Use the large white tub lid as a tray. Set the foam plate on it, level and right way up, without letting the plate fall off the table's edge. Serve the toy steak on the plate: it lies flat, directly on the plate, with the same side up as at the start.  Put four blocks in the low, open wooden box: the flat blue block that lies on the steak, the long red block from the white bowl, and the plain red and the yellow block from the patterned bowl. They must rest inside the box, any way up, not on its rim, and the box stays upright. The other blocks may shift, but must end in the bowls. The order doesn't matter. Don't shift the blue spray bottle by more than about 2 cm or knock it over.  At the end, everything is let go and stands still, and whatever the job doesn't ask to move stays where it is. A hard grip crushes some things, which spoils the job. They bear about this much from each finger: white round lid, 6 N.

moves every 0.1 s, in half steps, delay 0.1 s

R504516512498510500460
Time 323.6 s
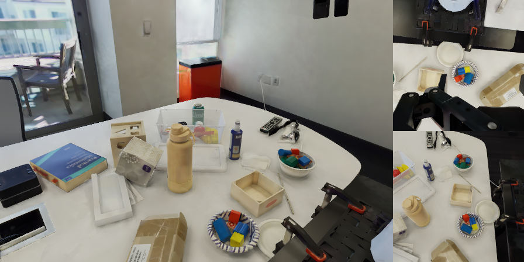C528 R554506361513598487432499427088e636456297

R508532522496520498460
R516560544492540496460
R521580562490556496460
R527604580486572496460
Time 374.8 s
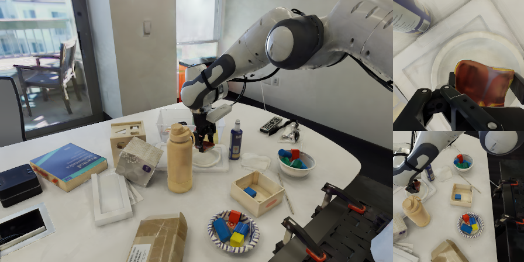C528 R510640477517598493442504419069e562518396

R498508498492498506490
R500508500494498504490
R502506502
R502502502
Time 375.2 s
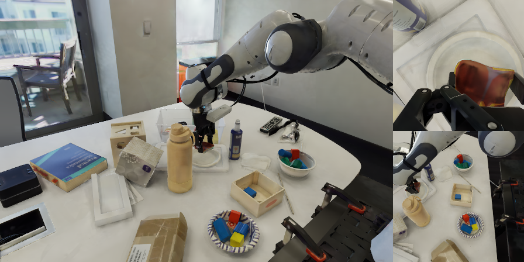C528 R510640477515598490443501418069e562520396

hold
hold
R500496498
hold
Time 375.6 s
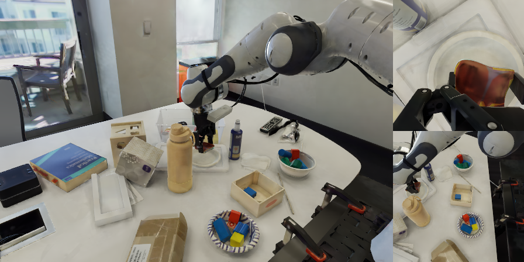C528 R510641477514598490443499418069e562522397

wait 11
R504514498
R506530498
R506542500
R506552502
R504558506
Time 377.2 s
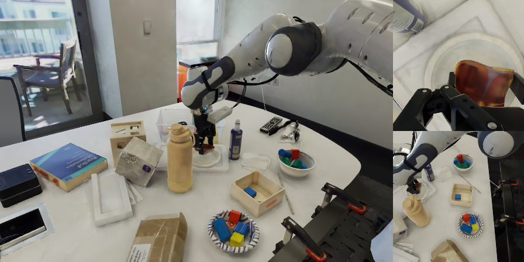C528 R510643476515598488443499418069e562522397

R500558510
R496552516506500504490
R494546520508500504490
R494534522508500504490
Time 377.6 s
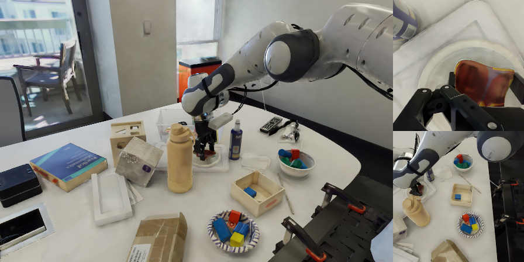C528 R512649474515598487443498418069e562526397

R494524522508500502490
R492518524506500502490
R492516524506500502490
R494516522506500502514
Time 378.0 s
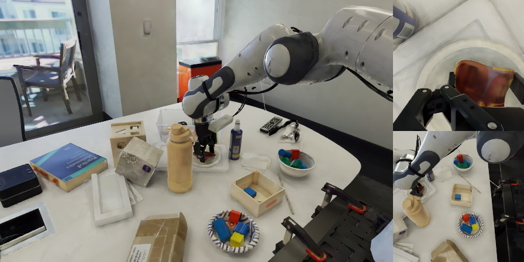C528 R512651474515598487443498418069e562527397

R496516518506500502514
R496514516506500502514
R496510514504500502506
R496504512
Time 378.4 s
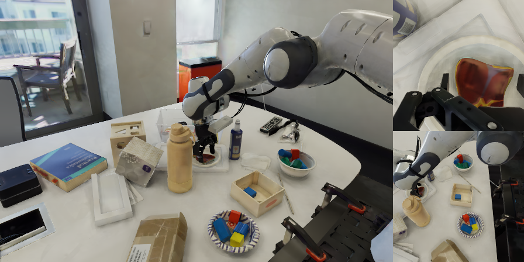C528 R511652475514598489443499418084e562529397

R496500508
R498498504
hold
R502498496
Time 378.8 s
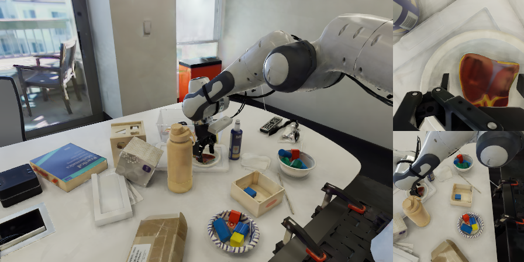C528 R511653477513599490443499418083e562531396

R502498496
R502498496
R502498496
R502498496
R502498496
R502498496
R502498496
R502498496
R502498496
R502498496
R502498496
R502498496
R502498496
R500496498
R500496498
R500496500
R500496500
R500496500
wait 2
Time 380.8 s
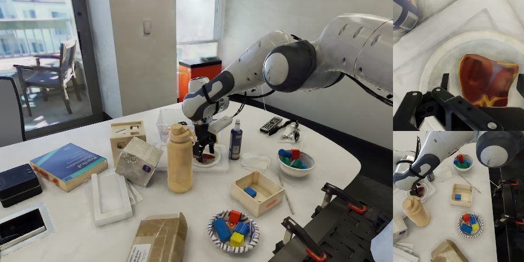C528 R511653477514599490443499418083e562531396

hold
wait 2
R500478498
R500456500
R500416500
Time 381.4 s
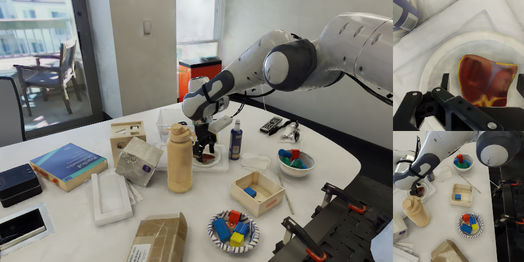C528 R511652477514598490443499418083e562529396

R502386498
R514366488500500500464
R528358478498502498464
R548378460498502498466
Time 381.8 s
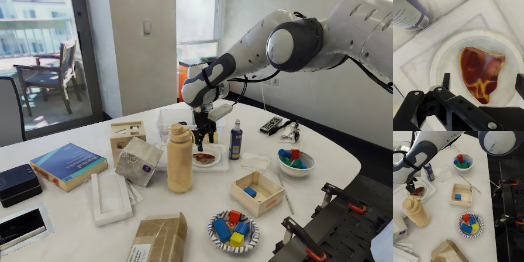C528 R510637478514599491444501417076e563517396

R566400447498502500476
R571432419498500502486
R567454399500498504500
R549474394500470508500
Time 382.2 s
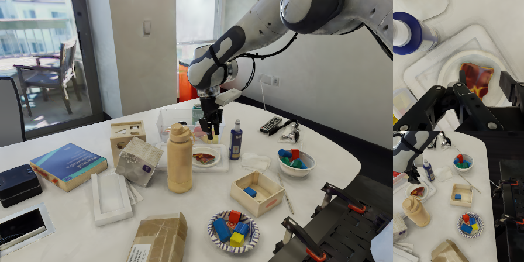C528 R518622472516598490443501418047e566497393

R531482400500446514500
R515488402502424518500
R505490402502414520500
R501492394502410520500
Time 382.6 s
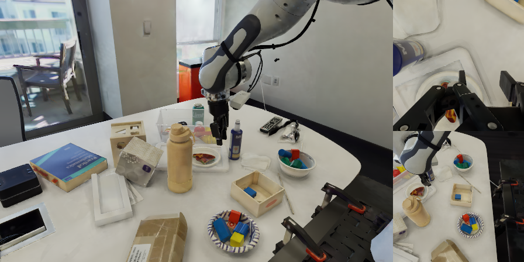C528 R524621458514599492464497407047e571483388

R497492388502408522500
R493492386502408522500
R493490388502408522500
R491488390504408522500
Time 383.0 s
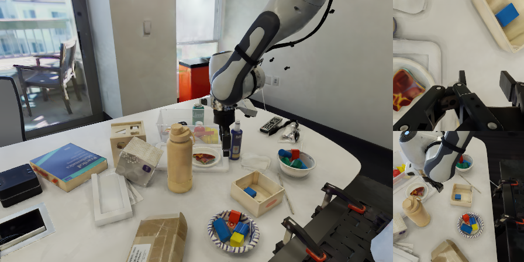C528 R526622441509599495508494401047e576474384

R489488392504408524500
R487488394504408524500
R487486398504408524500
R485486406504408524500
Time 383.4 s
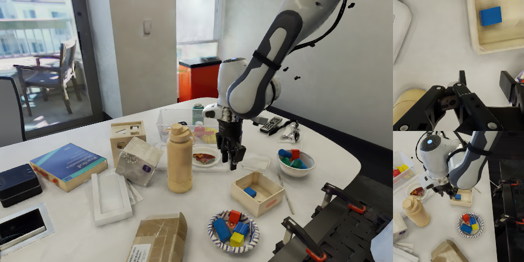C528 R528624423503600496551495414047e581468381

R483486412504408524500
R481486430504410524500
R478488446504412524500
R482496444504434522500
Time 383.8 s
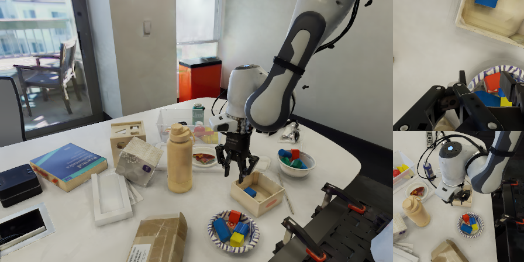C528 R530625407498600494584499445047e585465379

R487504436504456518500
R491514436504476516500
R494520442506486512500
R490518464506492510500
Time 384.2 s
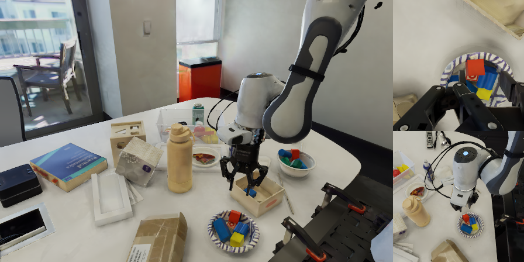C528 R533627395494599491594503465047e586465379

R482514480506498508500
R470506498506500510500
R464500510506500510500
R462498516506500510500
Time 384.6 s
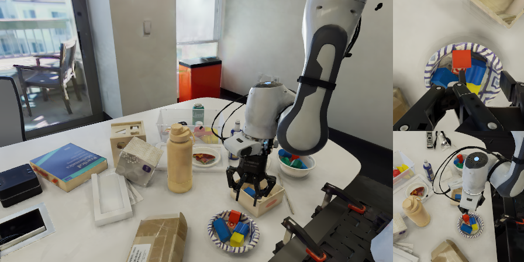C528 R537630389494599492595503468047e582466378

R462496518504500508500
R460496516504502508500
R460496516504502508500
R462496516504500508500
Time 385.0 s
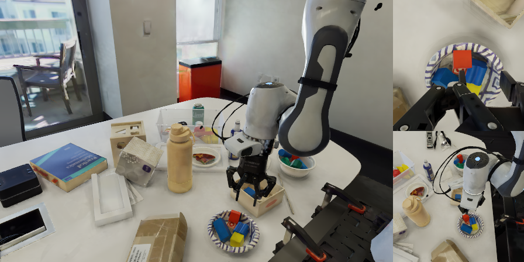C528 R536630389493599493594504468047e582466378

R472500512
R482502508
R492506502
R498508500
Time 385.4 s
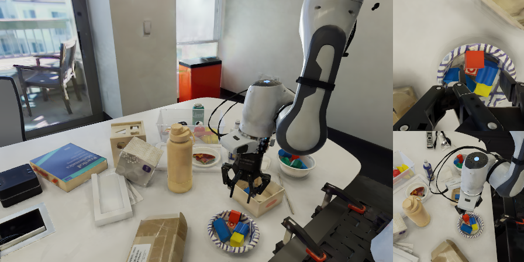C528 R532629391490599495594508468047e581466378

R500506498
R502504498
hold
hold
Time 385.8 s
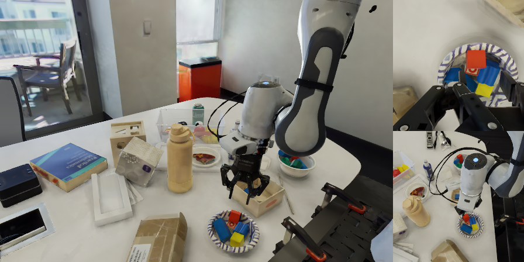C528 R531630391490599494594508468047e580467379

R502498502
R502498502
R502498502
R502498502
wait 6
R498514502500502500500
R496528504
R492546502
R488560496498504498500
R486562492
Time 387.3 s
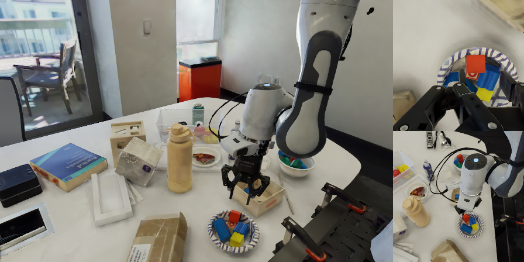C528 R532632392490599495594508467047e578469380

R488560492
R490544494
R492530496
R494518498
